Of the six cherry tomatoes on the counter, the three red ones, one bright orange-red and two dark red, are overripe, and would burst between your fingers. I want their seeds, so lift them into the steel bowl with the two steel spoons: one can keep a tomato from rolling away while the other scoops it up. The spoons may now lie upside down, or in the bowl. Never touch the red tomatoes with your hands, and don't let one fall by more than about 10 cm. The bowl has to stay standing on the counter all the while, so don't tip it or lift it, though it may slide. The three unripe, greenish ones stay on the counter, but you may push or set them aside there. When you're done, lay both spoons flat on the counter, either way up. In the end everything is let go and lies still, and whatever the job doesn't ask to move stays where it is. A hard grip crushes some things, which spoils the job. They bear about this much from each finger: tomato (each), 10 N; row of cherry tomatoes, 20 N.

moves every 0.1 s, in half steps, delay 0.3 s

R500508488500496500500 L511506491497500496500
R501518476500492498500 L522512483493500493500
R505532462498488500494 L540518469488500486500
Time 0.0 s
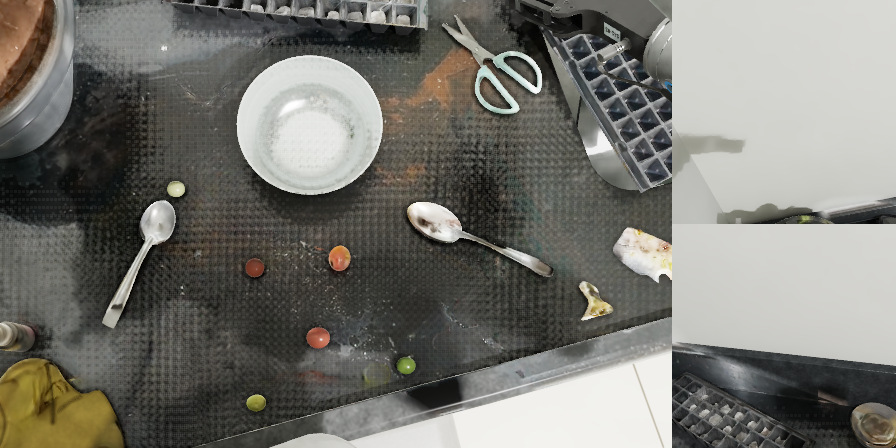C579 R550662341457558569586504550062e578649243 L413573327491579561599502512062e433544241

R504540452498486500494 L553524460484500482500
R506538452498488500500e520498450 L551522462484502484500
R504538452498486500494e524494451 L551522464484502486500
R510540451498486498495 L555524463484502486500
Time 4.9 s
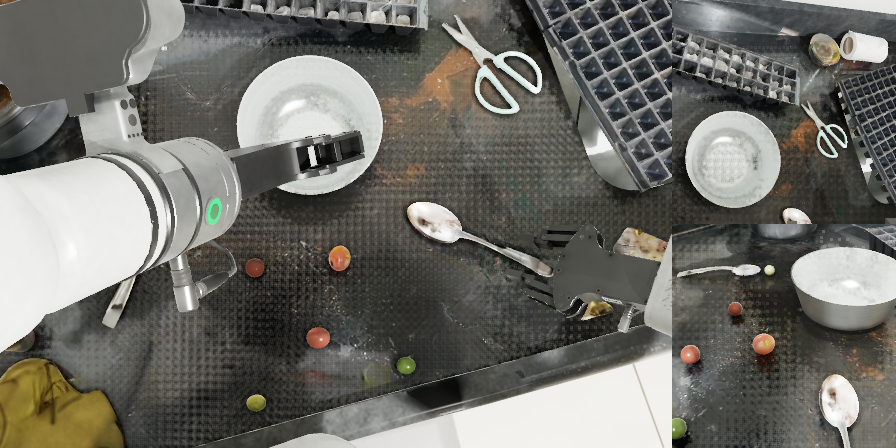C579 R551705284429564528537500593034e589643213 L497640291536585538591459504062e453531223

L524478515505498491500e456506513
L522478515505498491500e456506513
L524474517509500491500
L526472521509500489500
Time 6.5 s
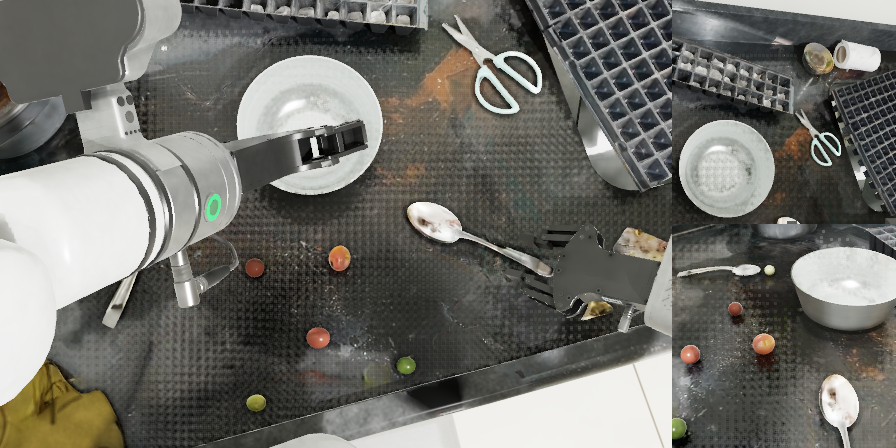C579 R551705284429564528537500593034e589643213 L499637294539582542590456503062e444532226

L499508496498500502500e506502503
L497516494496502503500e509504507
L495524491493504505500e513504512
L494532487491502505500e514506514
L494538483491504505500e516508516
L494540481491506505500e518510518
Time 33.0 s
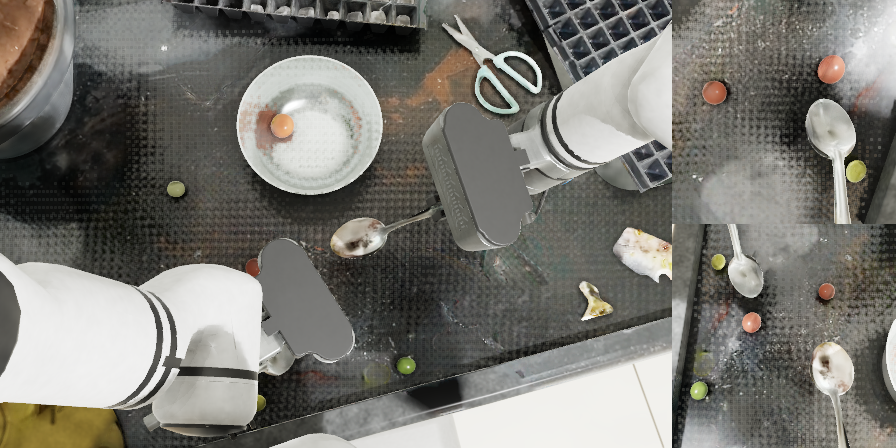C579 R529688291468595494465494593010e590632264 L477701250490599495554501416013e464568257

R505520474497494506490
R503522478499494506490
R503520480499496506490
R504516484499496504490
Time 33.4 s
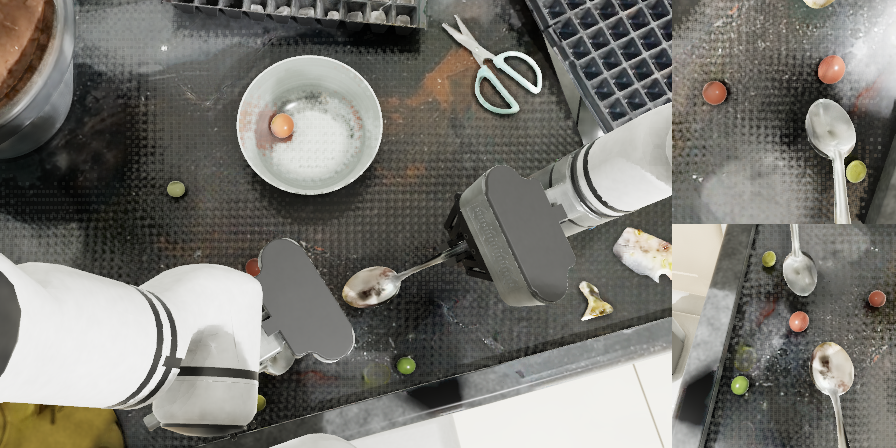C579 R532694282462592489456493590010e595635254 L477701250490599495554501416013e464568257

R502514488
R501512490500498502490
R501508494
R501508496
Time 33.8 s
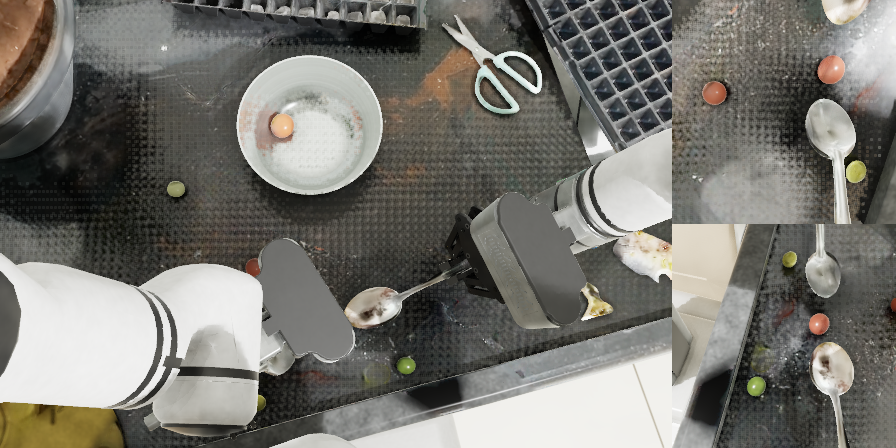C579 R533697279460591487453492588010e596636249 L477701250490599495554501416013e464568257

R498510498
R498512498
R498512500500500502490
R498506500
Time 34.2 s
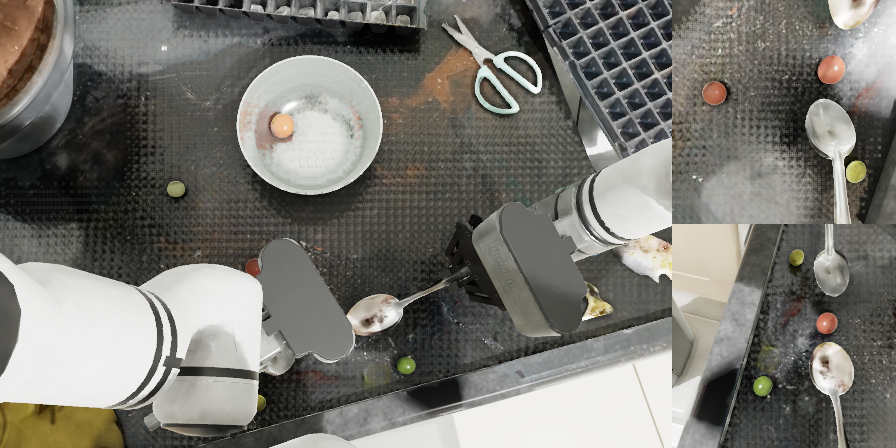C579 R533699277460591487452491587010e597637247 L477701250490599495554501416013e464568257

hold
hold
hold
R496508499 L502508502
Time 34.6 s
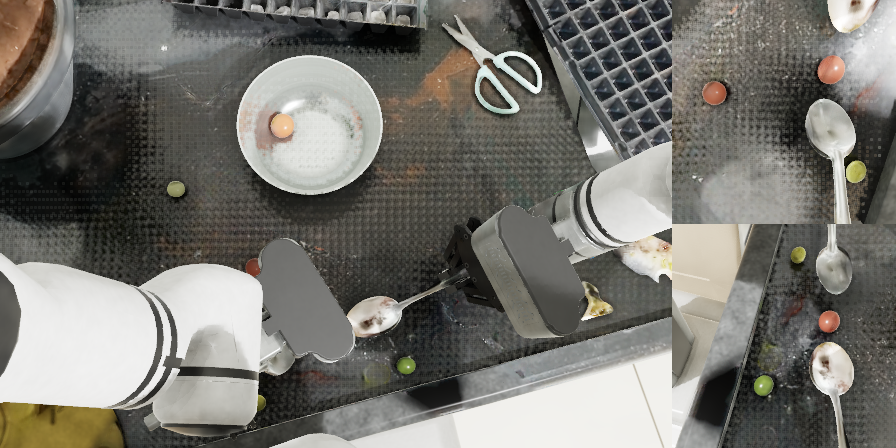C579 R533701277459590487452491587010e596637246 L477701250490599495554501416013e464568257

R494516499 L504516502
R492524499498500502490 L506522503500502498490
R490526497 L506526501
R490520497 L506520501
R488512497 L506512501
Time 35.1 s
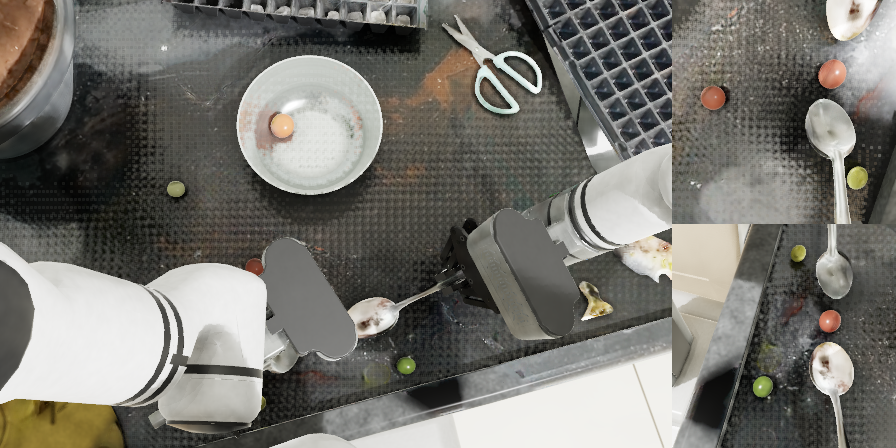C579 R532703277459590486452491587010e595638246 L479703250491599495554501416013e465570257

R488508497 L506506503
R486504496 L506504501
R484502496 L506502501
R482500496 L506500503
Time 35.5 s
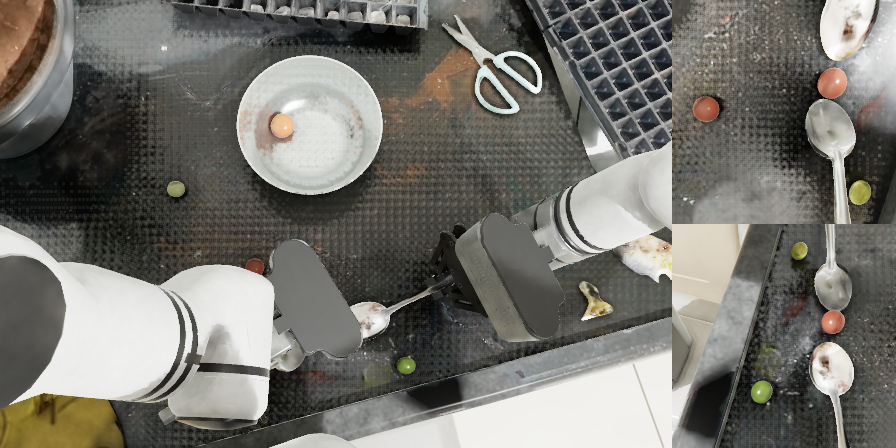C579 R530707276458590486452492587010e594640245 L480706251491600496554501416013e466573258

R482498496 L504498502
R484498496 L504498502
R484500496 L506498503
R484500496 L506498503
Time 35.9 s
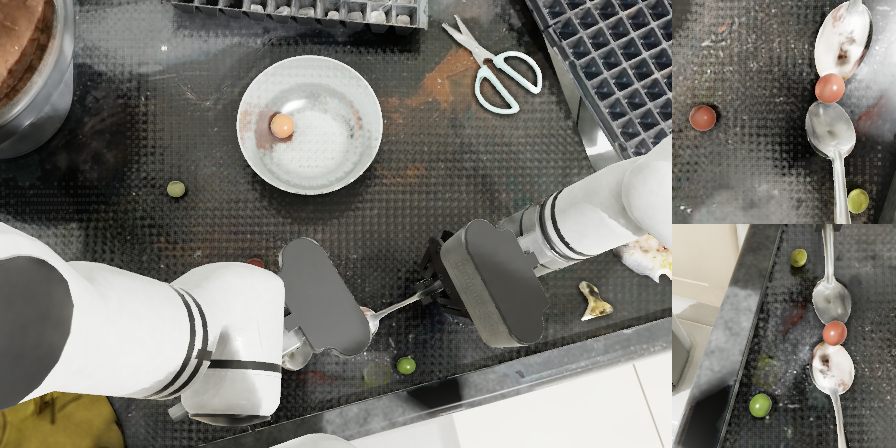C579 R527707275458590486452492588010e593641245 L482706251491600495554501416013e466574258

R492504499497500512490 L502494500
R500510502494500519490 L500488500
R512512503491504523490 L496482499
R512510503489502525490 L492478499
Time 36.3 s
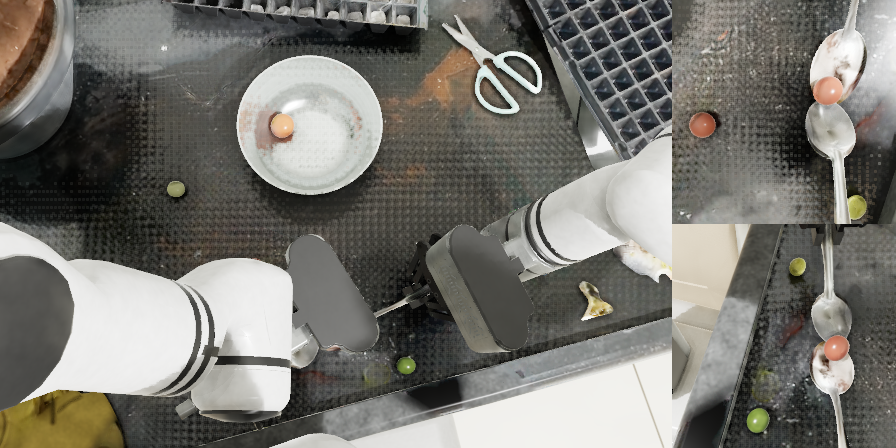C579 R524707274457589485452491587010e591641245 L483706252491600495554501416013e466574258

R514502504490504517490 L488474498
R509494505495504511490 L486476498
R506492503497500508490 L486480498
R506496499495500505490 L488482498
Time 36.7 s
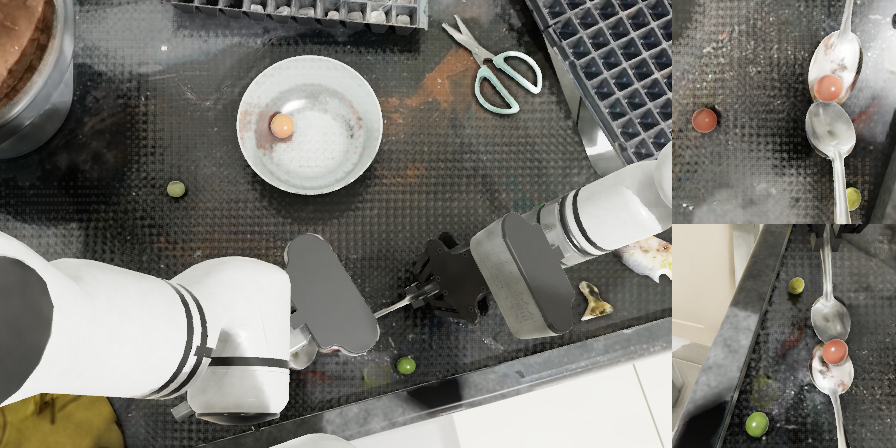C579 R525709275443580480453489588010e593641242 L482703251491599495554501416013e465571258

R504496501 L494488499
R504496502499500504490 L494490499
R504494502 L492490497
R506494501498500504490 L490488497
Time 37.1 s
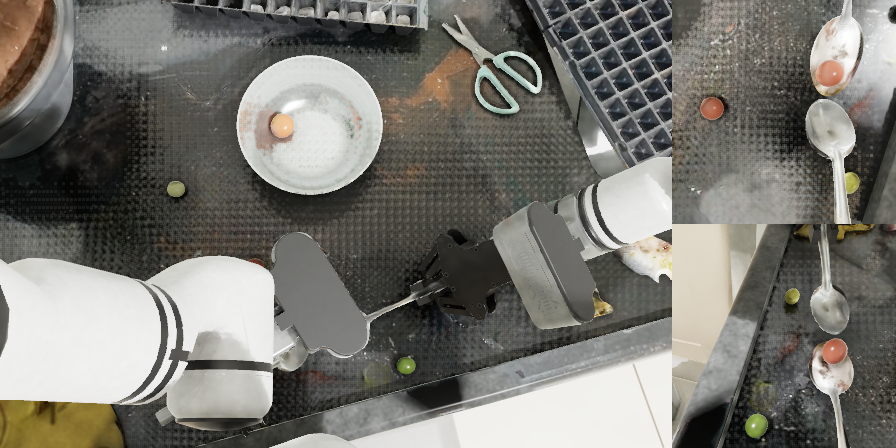C579 R526708275438576478455488588010e593641243 L480699251491599495554501416013e463567257

R506494501497500506490 L492488499
R504496502 L494490499
L496494499
L496498499
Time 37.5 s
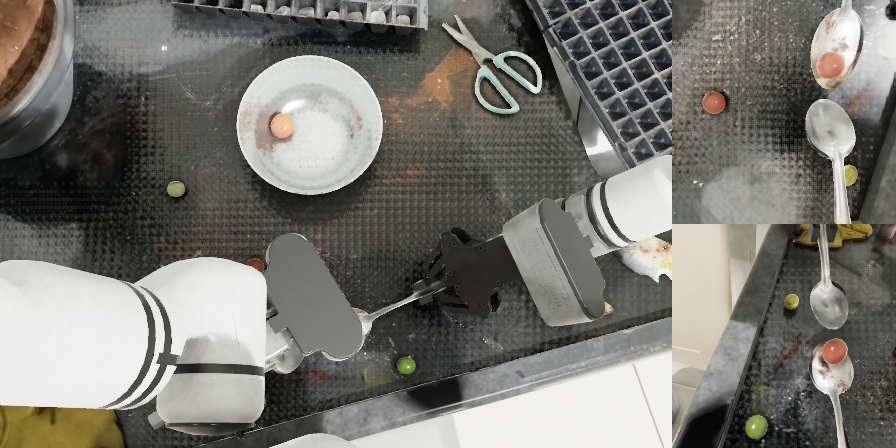C579 R527707275436573478455488588010e594640243 L479697250491599495554501416013e462566256

hold
hold
R502492512500506500490 L491498505
R501484524500510500490 L489500511
